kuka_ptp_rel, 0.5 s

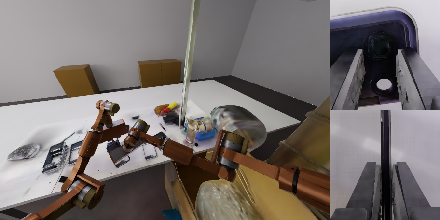R joints 13 104 35 -52 27 71 29, 737 228 91, 39 35 -85, 67 -74 0, 4. L joints -7 93 -90 -73 1 128 -52, 802 307 96, 1 1 -100, 54 -84 0, 14. Base. Camera 368 0 648, 82 0 -57, 0 -100 0

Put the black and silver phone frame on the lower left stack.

R: PTP_REL {A1 -0.11, A2 0.01, A3 -0.22, A4 -0.02, A5 -0.20, A6 0.05, A7 0.09}
R: GRIP(0.0)
L: PTP_REL {A1 -0.28, A2 0.43, A3 -0.22, A4 -2.87, A5 0.67, A6 3.27, A7 -1.36}
L: GRIP(20.0)
SET_base({forward 0.0, left 0.0, turn_left -0.05})
